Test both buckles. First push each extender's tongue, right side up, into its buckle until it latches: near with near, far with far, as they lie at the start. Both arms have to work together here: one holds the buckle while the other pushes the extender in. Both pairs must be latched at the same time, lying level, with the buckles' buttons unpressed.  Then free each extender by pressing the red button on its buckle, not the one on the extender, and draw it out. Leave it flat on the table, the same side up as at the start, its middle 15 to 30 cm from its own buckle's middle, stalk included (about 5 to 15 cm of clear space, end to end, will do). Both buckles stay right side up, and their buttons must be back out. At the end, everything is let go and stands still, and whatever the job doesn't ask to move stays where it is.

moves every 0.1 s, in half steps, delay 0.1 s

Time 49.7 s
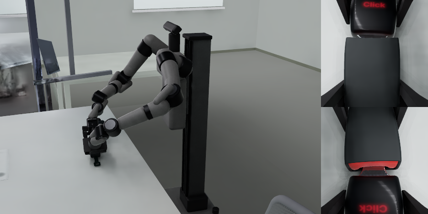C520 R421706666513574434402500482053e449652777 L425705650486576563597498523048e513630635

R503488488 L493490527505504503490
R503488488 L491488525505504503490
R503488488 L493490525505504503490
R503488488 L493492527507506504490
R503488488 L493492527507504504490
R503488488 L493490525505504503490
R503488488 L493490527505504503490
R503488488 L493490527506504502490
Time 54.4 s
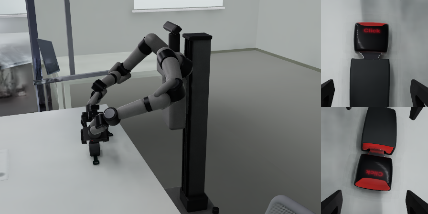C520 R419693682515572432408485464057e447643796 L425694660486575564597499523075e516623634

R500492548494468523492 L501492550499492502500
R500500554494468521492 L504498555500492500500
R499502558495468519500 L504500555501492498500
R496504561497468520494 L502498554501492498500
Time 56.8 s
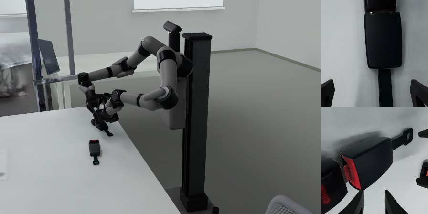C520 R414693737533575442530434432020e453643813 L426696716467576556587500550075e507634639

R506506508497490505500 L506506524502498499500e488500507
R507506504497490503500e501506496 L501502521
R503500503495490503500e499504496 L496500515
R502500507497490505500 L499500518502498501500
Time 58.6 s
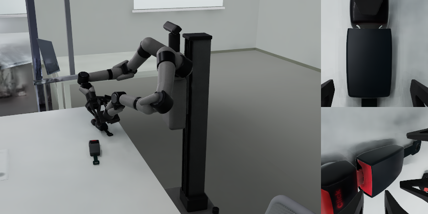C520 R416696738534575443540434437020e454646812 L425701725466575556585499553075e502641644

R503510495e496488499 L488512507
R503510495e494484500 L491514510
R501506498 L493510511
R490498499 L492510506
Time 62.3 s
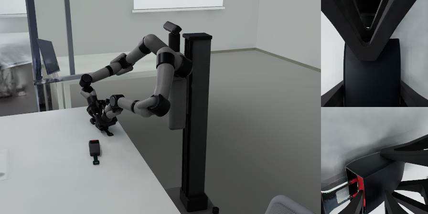C520 R418701734534576444540435436020e451635812 L422706729466576555585499553049e499645647

R492484514
R480472534
R473470545506510491500
R467478545512524485500
R463486552521530483500
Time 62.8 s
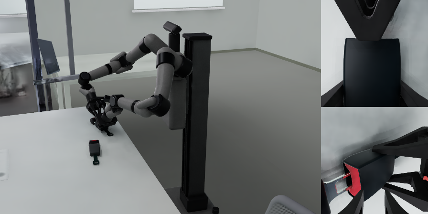C520 R416695738538572441530431434020e450631812 L422706729466576555585499553049e499645647

R464484550521530483500e489430489
R467486539519530484505
R467488528519530484505
R476494520519528482509
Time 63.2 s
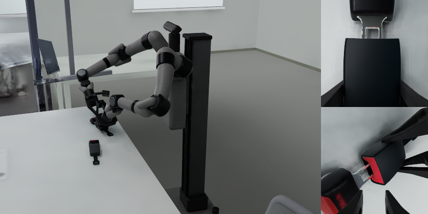C520 R412693745537572442502437423024e448620809 L422706729466576555585499553049e499645647

R478496521519528482506
R478492521519528484510
R478492521519528484507
R480494521517528482510
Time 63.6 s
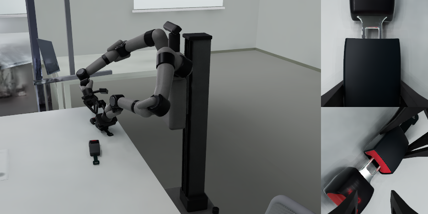C520 R410693748537573442476447419035e448614805 L422706729466576555585499553049e499645647

R482496522517528482507
R484498522520528480511
R486498521520528480508
R487502519517528482511
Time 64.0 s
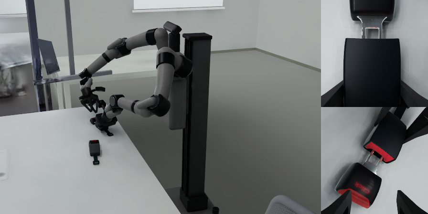C520 R407693750536573442451462421048e448610804 L422706729466576555585499553049e499645647

R493506517518526480508
R497510518518526478512
R496508515516528478509
R495506517516528479512
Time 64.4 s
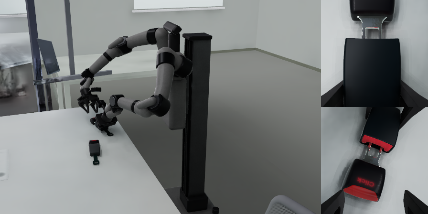C520 R406695751535573442431479431062e450608806 L422706729466576555585499553049e499645647

R497508520518528478508
R497506518516526479511
R496504514513524481508
R499502512509512488500
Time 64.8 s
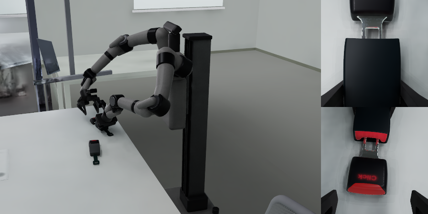C520 R405697752535574442416497446075e451607807 L422706729466576555585499553049e499645647

R501498511
R500496508
R500496508
R500496508
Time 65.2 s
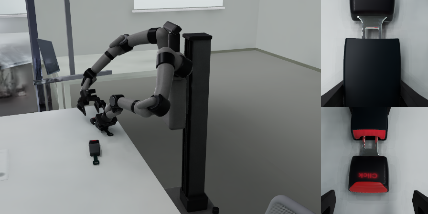C520 R405697753536574443416499446076e451606807 L422706729466576555585499553049e499645647

R498496506
R499498504
hold
hold
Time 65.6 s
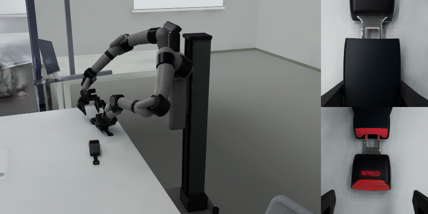C520 R406697754536574444416500446076e451606807 L422706729466576555585499553049e499645647

R508514492
R517526484499502502500
R520530479
R518524488
R511522489
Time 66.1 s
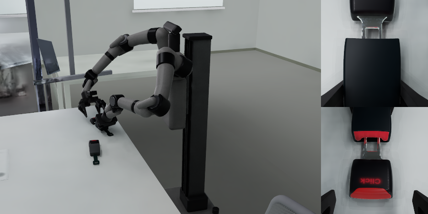C520 R407700751535575443415498447076e451607807 L422706729466576555585499553049e499645647

R510520486
R512522485
R512520487
R509518488
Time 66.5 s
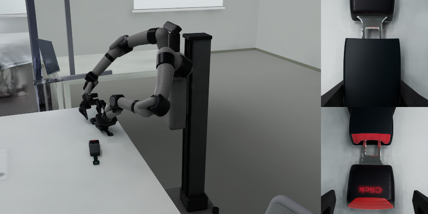C520 R408702749534575443415498447076e451608806 L422706729466576555585499553049e499645647

R511518489
R511518489
R511516491
R508510494501502498460
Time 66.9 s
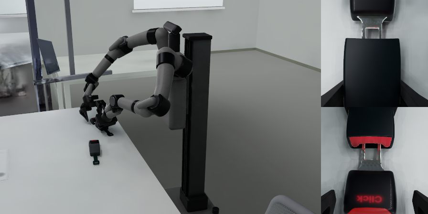C520 R409704748534575443415498447076e450609806 L422706729466576555585499553049e499645647

R505508497501502498460
R505506497500502500460
R503504497500500500460
R502504499500500500460
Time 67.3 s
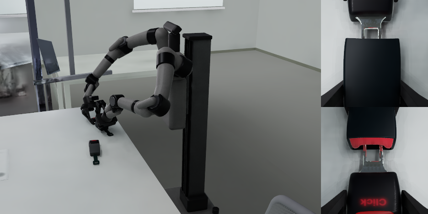C520 R410705748534575443415499447052e450609806 L422706729466576555585499553049e499645647

R502504499500500500460
R503504497
R502504499
R502504499
R502504499
R502504499
R502504499
R502504499
R502504499
R496502507
R490500516
R484498535501504498490
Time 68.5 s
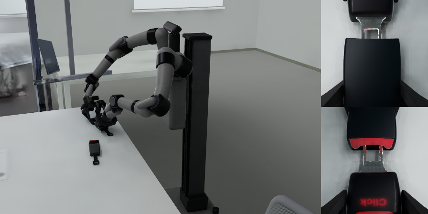C520 R409705748534574442415498447052e450609806 L422706729466576555585499553049e499645647

R479498554501508498490
R482496568502514499490
R487494565502516501490
R488492553500514500490
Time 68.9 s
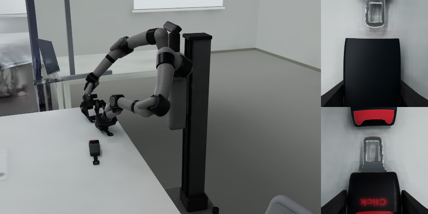C520 R406705760530575441411499455052e452610810 L422706729466576555585499553049e499645647

R491492539498512499490
R492494529498510499490
R492496523499506502490
R492498521499504502490
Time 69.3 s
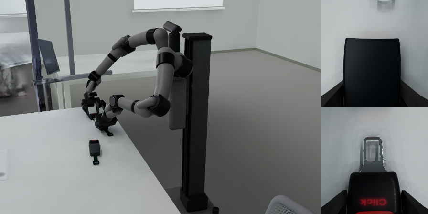C520 R405705765527575439409500459052e454609812 L422706729466576555585499553049e499645647

R493498517498504501490
R492498521500506500490
R492498523500506500490
R494500523
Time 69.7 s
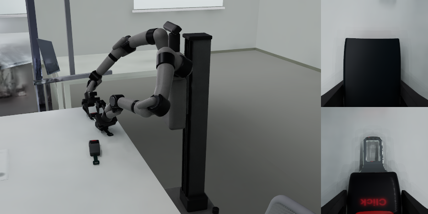C520 R405705767525574438408499461052e454610813 L422706729466576555585499553049e499645647

R495500517500504500490
R499500512
R498500508
R498498506500502500525 L499498502500500500529
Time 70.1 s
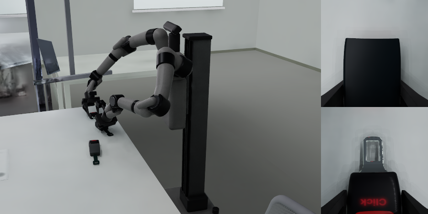C520 R404705768525574438407499462052e454610814 L422706729466576555585499553049e499645647

R498500506500502500525 L500498500500500500529
R500500506500502500522 L499498502502500501525
R498498501500500500504 L499498502500500500506
R498496499
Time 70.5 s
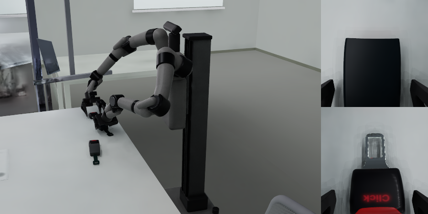C520 R404705769524574438407499463075e455609815 L422706729466576555585499553076e500644646

R498496499
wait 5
R494462513 L508464488
R489426526 L517426476
R490428497500498508500 L501428459499502502500
R499452456499494512500 L487460449497504503500
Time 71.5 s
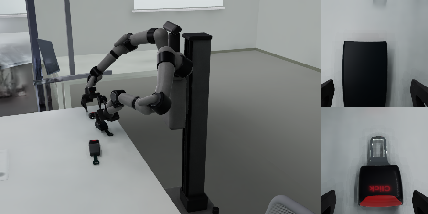C520 R403695772523575438407498464075e457605816 L424695726466575556585500552076e501640644

R516476434497488510500 L491482456498506499500
R518488434497486512493 L496492453500506500500
R515492436496484515493 L497496443500506500500
R510490439496484515500 L498500439498504499500
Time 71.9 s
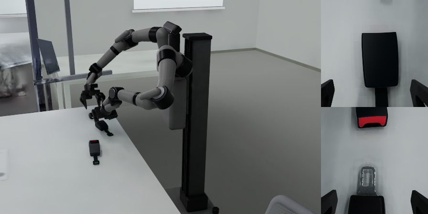C520 R406691759523575438411490455068e458600815 L424693718470575559588498548076e504633640

R512492433495480517490 L500500440498504501500
R514494431494478521490 L502498440498506501500
R515496438493480517495 L501500444498504499500
R515498438493480517491 L499500444498504499500
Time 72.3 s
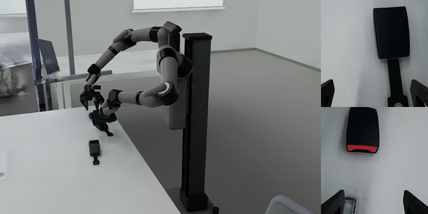C520 R408690745522575438421476444055e455600811 L424694706472575560589498545076e510627637

R512498433494480521491 L501498442499508502500
R513494435495482519500 L501500442498506501500
R514496431493480517495 L501500442498504499500
R510500430495480519495e484514481 L502500445500506500500
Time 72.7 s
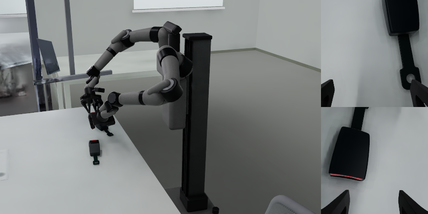C520 R410690735520576438431466436046e453600807 L424694698474575561591498541076e513624636

R510500432493482519500e484514481 L501500444498506499500
R517502430491480516495 L503502443498506499500
R518508432495478517495 L504500445500506500500
R518504434493482517500 L504502445498504499500
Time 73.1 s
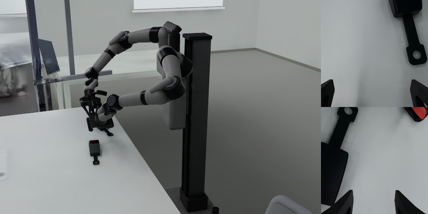C520 R412689721519576438447455428038e450602803 L424693687476575562593499537076e515621635

R513500429493482517494 L507504444498506499500
R513502429493480519494 L507502444500508500500
R515500429493480517500 L504502445
R514502431493482517495 L506502448499504498500
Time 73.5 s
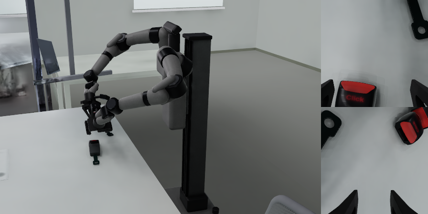C520 R415689708518576438463447424032e447604796 L424693677478575562594500534076e517620634

R509502430492482521495e486522469 L506502446499508498500
R512502433493482517500e487522472 L504502445498506499500
R516504434494482515495 L506506448498506499500
R519504429493478519495 L508510446500508500500
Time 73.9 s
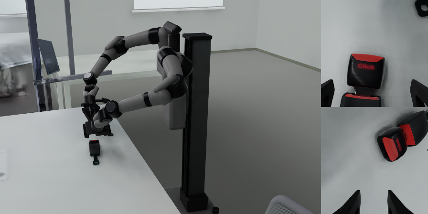C520 R416690694515576437482440422023e444607788 L425693666481575563596500529076e517620634

R512500433491482518500 L505512450
R515502429491482516500 L506512456501506498500
R514510431494482515500 L507510460501508498500
R516510432494482515500 L503508457500506500500
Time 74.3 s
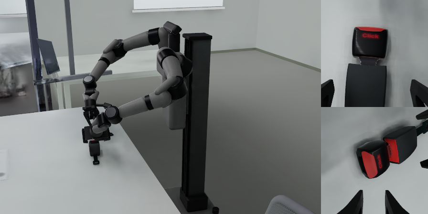C520 R418691681514576436500436424021e443610780 L425695656484575564597499525076e517622634

R517506453495488509500 L503506472
R512506464496492507500 L503508480500504500500
R505508466496492507500 L505506483
R504508468496492507500 L503504480501504498500
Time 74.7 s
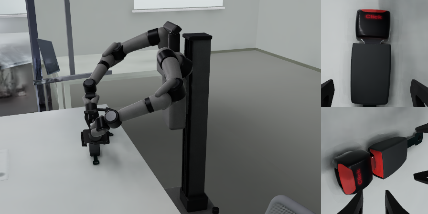C520 R419693674513576436508435425021e442613774 L425696651485575564597499523076e516624634

R513504468495492505500 L505504483
R513504475495494503500 L503504488
R507504481497496503500 L505504491
R505504483497496503500 L503504490500504500500
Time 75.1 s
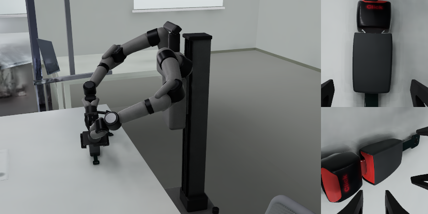C520 R420694670513575435513434426021e442615770 L426697649486575565597499523076e515625634

R505502481497494503500 L501502490
R507502481498494501500 L503502490
R509502484e500514494 L504502493
R507500489e498512499 L503502495
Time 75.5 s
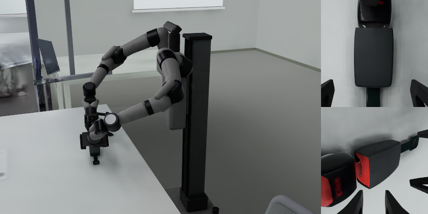C520 R420693667513574434515433427021e442616768 L426697647486575565598499522076e515626634

R506504500
R506506502
R506504502
R506504502
